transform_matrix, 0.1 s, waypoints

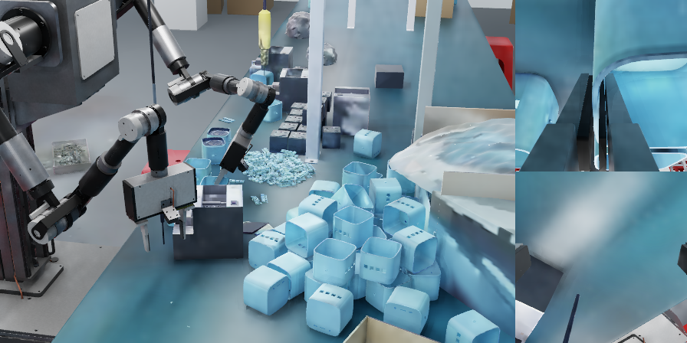R 395 -412 112, 1 3 -100, -69 -72 -3, 82. L 406 32 56, -48 -2 -88, 4 -100 0, 2. Camera 850 -1698 881, -17 90 -41, 98 19 0
right matrix: 0.721 -0.693 0.012 0.395 -0.693 -0.720 0.027 -0.412 -0.010 -0.028 -1.000 0.112; gripper: 0.082
left matrix: 0.876 0.044 -0.479 0.406 0.037 -0.999 -0.023 0.032 -0.480 0.002 -0.877 0.056; gripper: 0.002

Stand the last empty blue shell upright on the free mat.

right matrix: 0.721 -0.692 0.012 0.395 -0.692 -0.721 0.027 -0.412 -0.010 -0.028 -1.000 0.112
left matrix: 0.879 0.044 -0.475 0.407 0.039 -0.999 -0.021 0.032 -0.476 0.000 -0.880 0.056; gripper: 0.033
